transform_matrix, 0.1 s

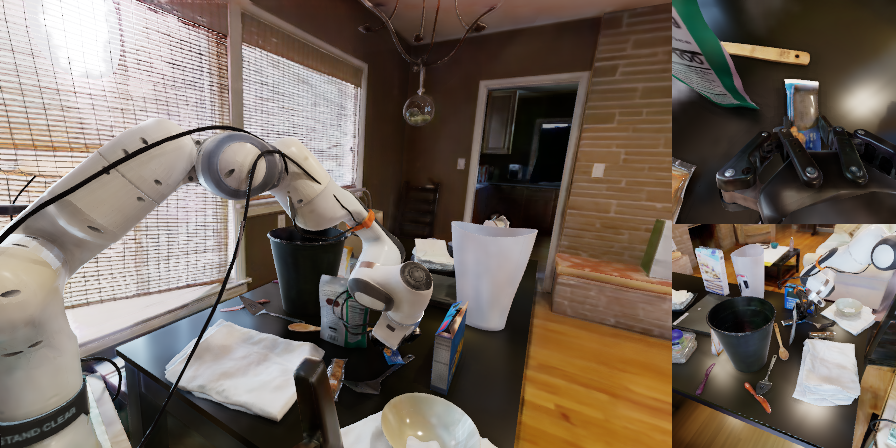R 711 -138 20, 39 43 -82, 79 -61 6, 43. Camera 6 -610 534, 69 69 -20, 71 -70 3
matrix: 0.468 0.793 0.389 0.711 0.671 -0.606 0.427 -0.138 0.575 0.061 -0.816 0.020; gripper: 0.043

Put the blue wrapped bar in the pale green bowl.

matrix: 0.466 0.796 0.386 0.710 0.681 -0.601 0.418 -0.140 0.565 0.069 -0.823 0.040; gripper: 0.042
